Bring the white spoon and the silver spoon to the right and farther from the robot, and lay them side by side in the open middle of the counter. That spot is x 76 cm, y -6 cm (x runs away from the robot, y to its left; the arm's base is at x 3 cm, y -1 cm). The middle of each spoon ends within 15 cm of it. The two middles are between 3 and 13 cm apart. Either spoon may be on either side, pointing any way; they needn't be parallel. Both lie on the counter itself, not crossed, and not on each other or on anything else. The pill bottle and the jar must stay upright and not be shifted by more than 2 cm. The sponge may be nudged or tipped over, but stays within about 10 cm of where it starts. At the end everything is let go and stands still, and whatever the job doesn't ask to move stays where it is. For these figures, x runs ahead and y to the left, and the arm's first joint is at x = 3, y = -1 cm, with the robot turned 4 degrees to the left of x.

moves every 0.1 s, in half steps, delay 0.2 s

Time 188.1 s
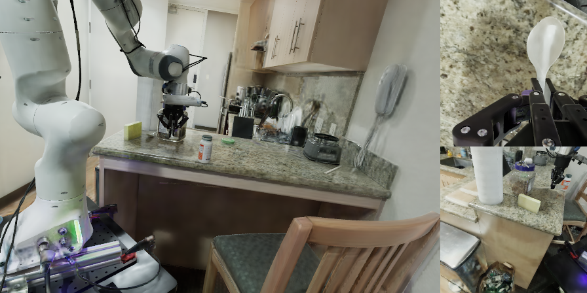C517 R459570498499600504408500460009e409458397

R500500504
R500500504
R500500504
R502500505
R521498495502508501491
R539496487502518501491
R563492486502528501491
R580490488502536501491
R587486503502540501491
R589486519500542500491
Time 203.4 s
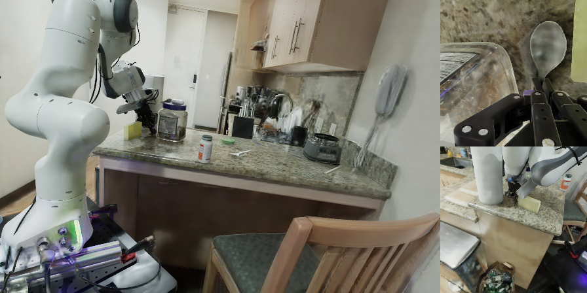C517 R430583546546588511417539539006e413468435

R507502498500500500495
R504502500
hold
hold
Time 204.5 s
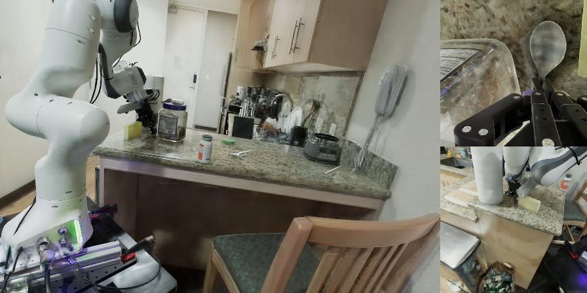C517 R431582547546588512416539538006e413468434

R484430485497488503495
R486454482497492503495
R489478479495496502495
R490490475
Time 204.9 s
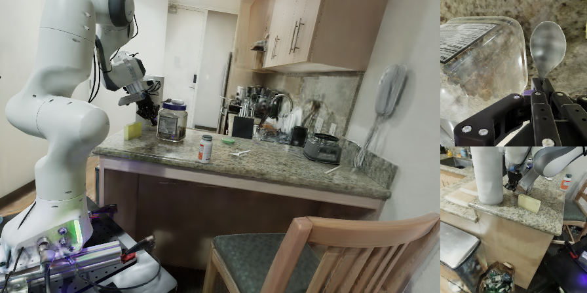C517 R430571549545588517413538532006e412465430

R490494475
R490492475
R493490478
R496490481
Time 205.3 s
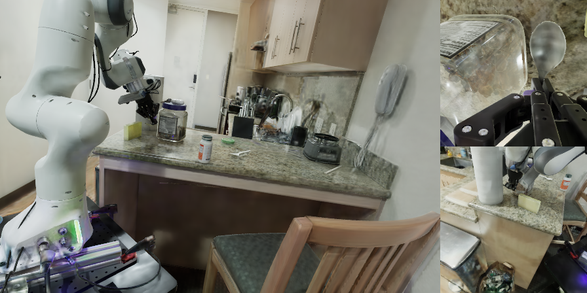C517 R430571549544588517413538531006e411465429

R501492487
R500496494
hold
hold
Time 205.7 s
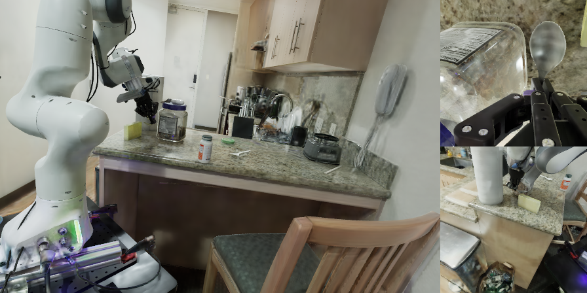C517 R429569546544588516413538530006e411464427

hold
R501502503
R500502504
R500502504
R499502504
R499502504
R499502504
R499502504
R493492484502498501495
R488484465501496503495
R482474442503492503495
R480462424503490503495
R480456413505488504495
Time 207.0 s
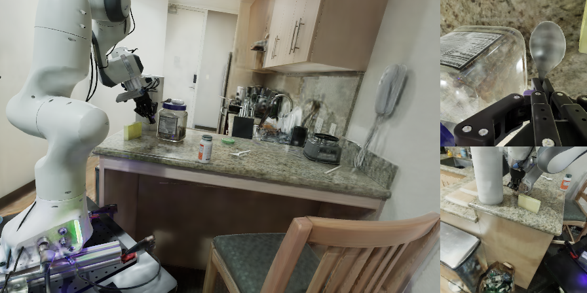C517 R428569544543589515412538529006e410463423

R480454407507488505495
R481456405507488505495
R484458404507488505495
R488460403507488505495
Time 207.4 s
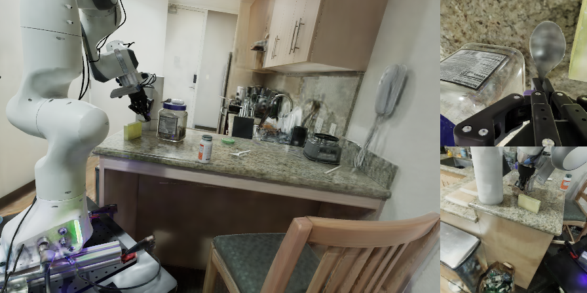C517 R424564533540590517410535525006e406460411

R490462404509488505495
R496462404509490505495
R501462404510492506495
R510464407510492506495
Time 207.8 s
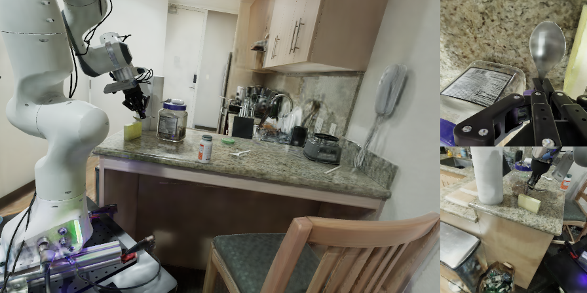C517 R422559520537591518408533520006e401458395

R518464408510494506495
R532466416510496508495
R541468421510498508495
R554472431507500509495
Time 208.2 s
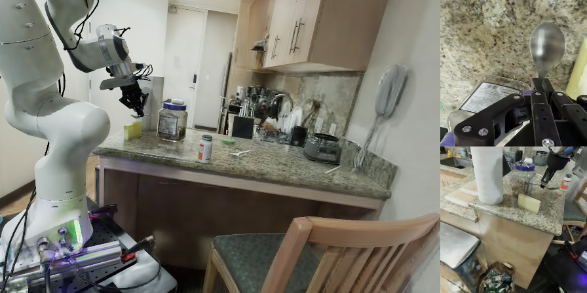C517 R424555509534592520407531519006e399460382

R562474440507502509495
R570478452505502508495
R575480462505504508495
R580484471503506508495
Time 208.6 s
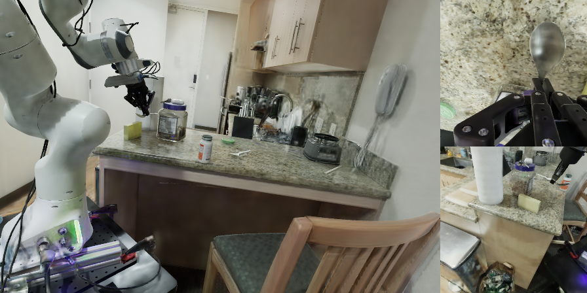C517 R435550499531592523406526521006e398463370

R584486477504508506495
R586488484504508506495
R587488491504508506495
R590486500507508505495
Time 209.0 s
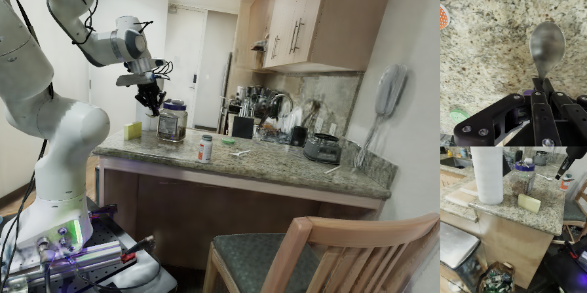C517 R445549496529593522406523524006e399464367

R593486510507508505495
R596490518507508505495
R598492523505508504495
R599496525505508504495
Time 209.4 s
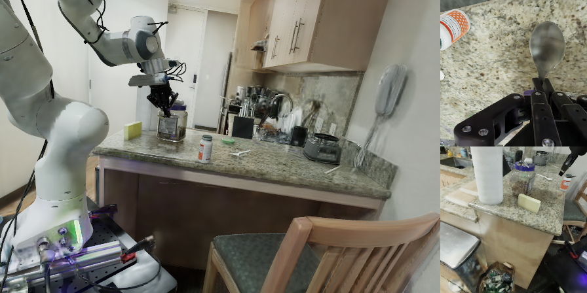C517 R457548493527594522406520529006e400463368

R601498528505508504495
R603500529505508504495
R602500531503508503495
R602502531504508501495
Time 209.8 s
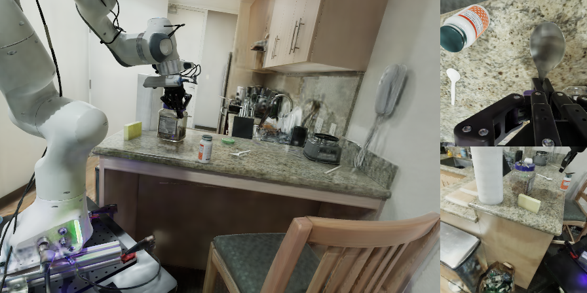C517 R470547494526594522407518533006e403461374

R604502531504508501495
R604506531506510502495
R604506529506510502495
R607510528504510501495
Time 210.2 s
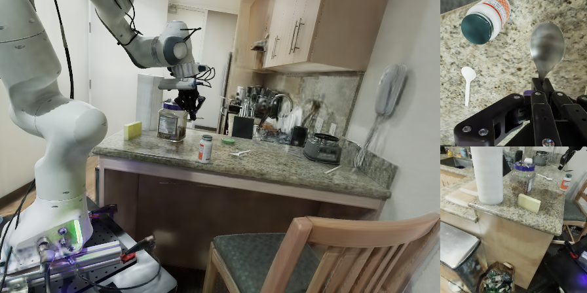C517 R483548495525594522408516537006e407459381

R607510528504510501495
R607514528504510501495
R607516528504508501495
R607518528504508500495
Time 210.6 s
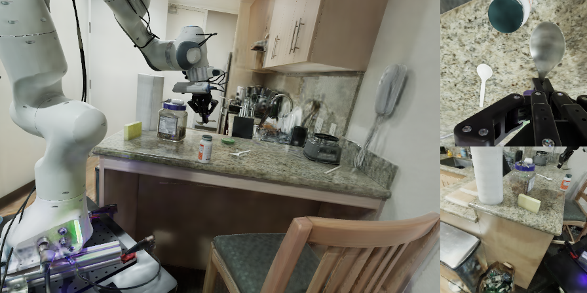C517 R495549497524595522410513542006e412458390

R608520526504508500495
R608524525503510499495
R609526523503510499495
R609528523503510497495
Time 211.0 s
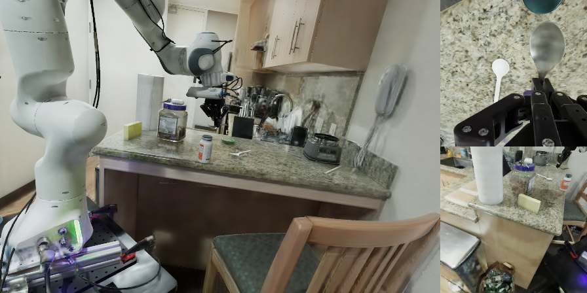C517 R508552499523595523412510546006e417458399

R609530523503510497495
R607532522503508497495
R608534520501508496495
R608536520501508496495
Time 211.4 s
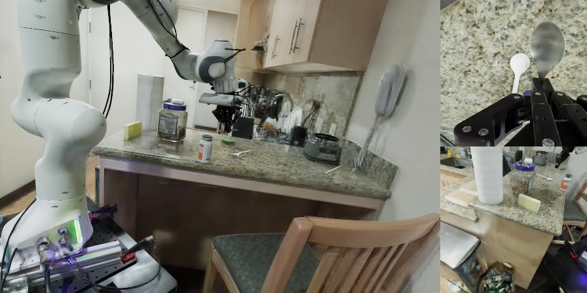C517 R520557500522595523414508550006e422460408

R608538520501508496495
R606542519501508496495
R606544519501508496495
R602548520501508496495
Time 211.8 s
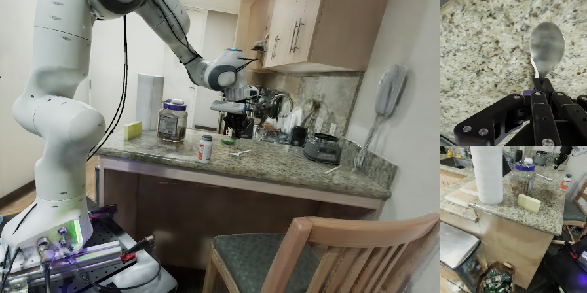C517 R532563502522595523416506553006e429464418

R596550522502508494495
R576538521502506494495
R564536523502504494495
R556534522502504494495
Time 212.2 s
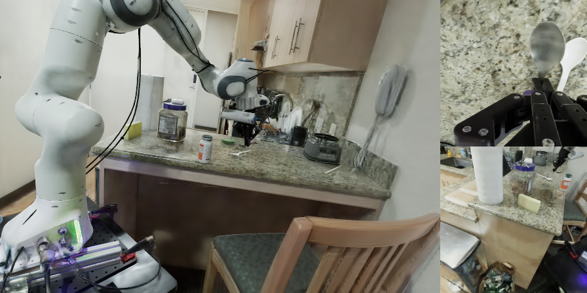C517 R544571503522595523418505557006e436469427

R550530519502502494495
R545526517502502494495
R538522517
R535518516502502494495
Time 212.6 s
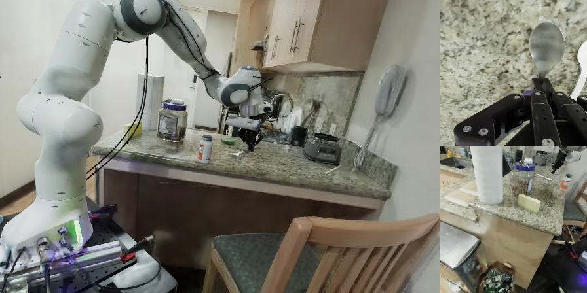C517 R548576504522595523418505558006e439472431

R530516516502500494495
R529516513502500494495
R527512513502500494495
R526512510502500494495
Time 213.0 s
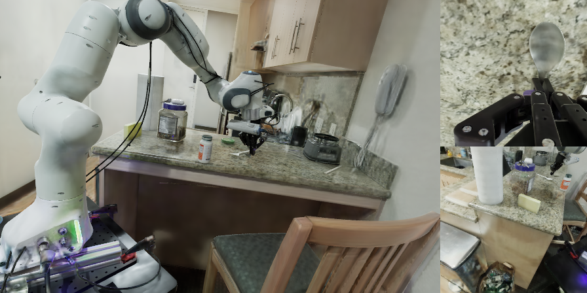C517 R549580505522595523419505558006e442475433

R527512513502502494495
R526508510502502494495
R524504509500502494495
R524500509500500494495
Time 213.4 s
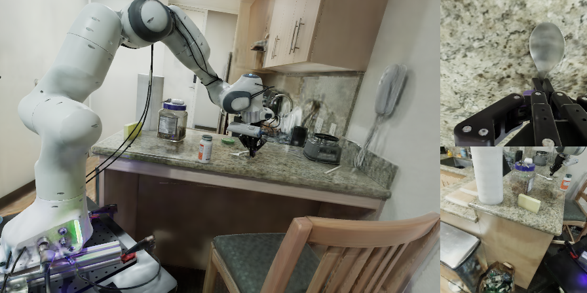C517 R550582506521595523419505558006e442476434

R522498509502500494495
R522496509502500494495
R521496506502502494495
R518498505
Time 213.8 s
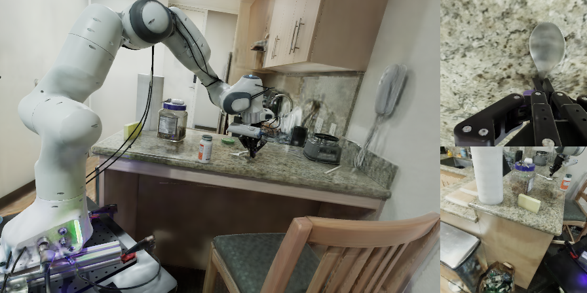C517 R551582506522595523419505558006e443477435

R511500504
R507502503
hold
hold
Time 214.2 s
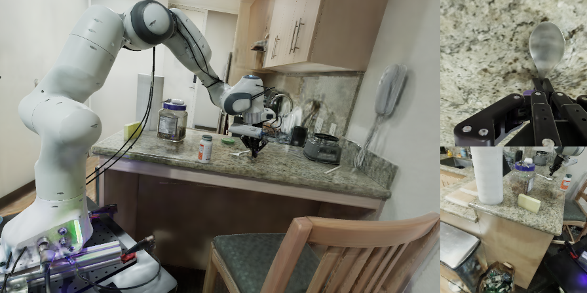C517 R553582507524594523419506558006e444477435

hold
hold
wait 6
R496498499500500500531
R496498499500500500531
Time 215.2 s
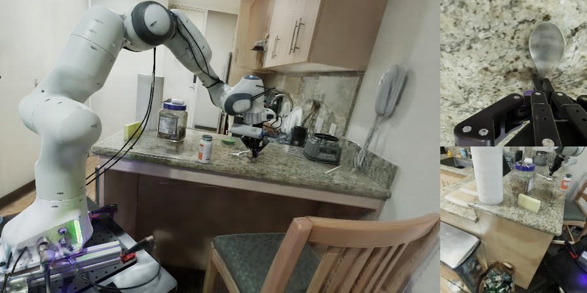C517 R553582507524594523419506558006e444478435

R496494499500500500529
R496492499500500500519
R493482495500500500510
R490474492
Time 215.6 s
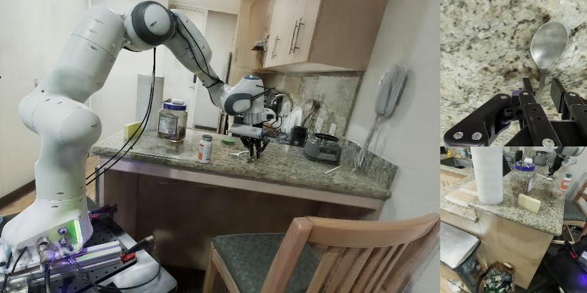C517 R553582507524594523419506558036e444477435

R485454488
R477440481
R471430474
R464426465495500502500
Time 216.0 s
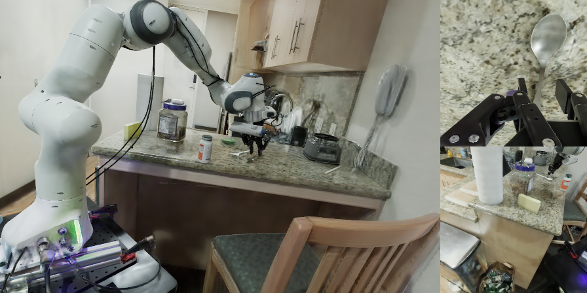C517 R554578508525594525419506558037e443476434

R460428459494500504500
R456432457492500503500
R461456463492500503500
R467478470492500503500
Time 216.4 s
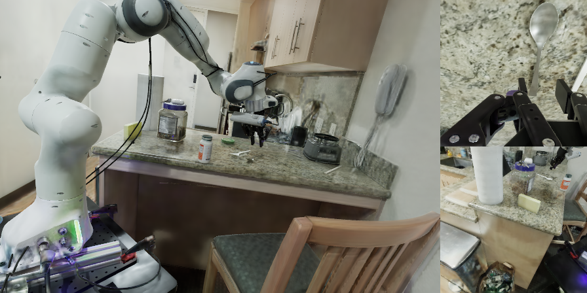C517 R553567507526593526419506558037e440472430

R471498474492502503500
R477508476492502503500
R481510478492502503500
R483506478492500503500
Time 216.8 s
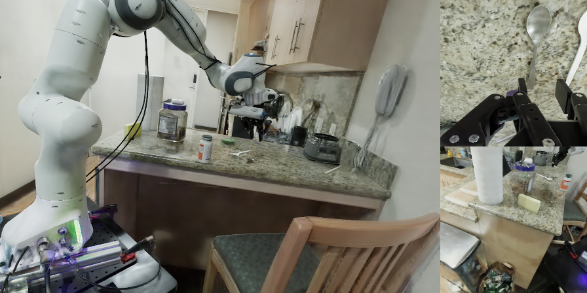C517 R550562505526593526419506558037e437470426

R483502483495500502500
R487498489
R491496495
R495498496
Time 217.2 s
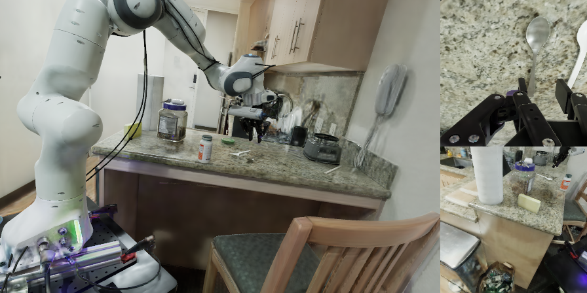C517 R549563503525594524419507558037e437469426

hold
hold
R504502501
R503502503
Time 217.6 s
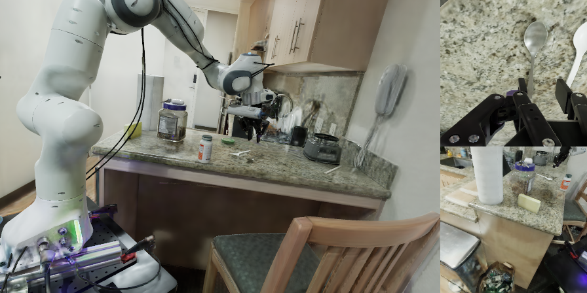C517 R548563502524594523419506558037e436468425

R503502503
R503502503
R503500503
R503500503
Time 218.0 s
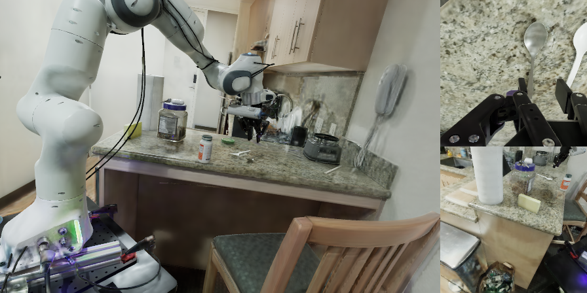C517 R548563502524594523419506558037e436468425

R503500503
R503500503
R503500503
R503500503
